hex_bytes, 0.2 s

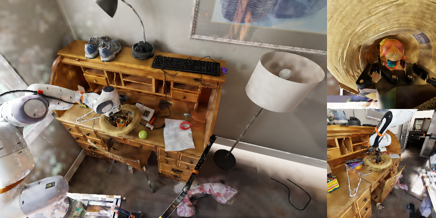R -322 968 713, 1 100 -1, 100 -1 6, 64. Camera 1028, 0 75 66, 100 0 0

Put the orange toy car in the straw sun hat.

8038027FF7FC7F8815B87
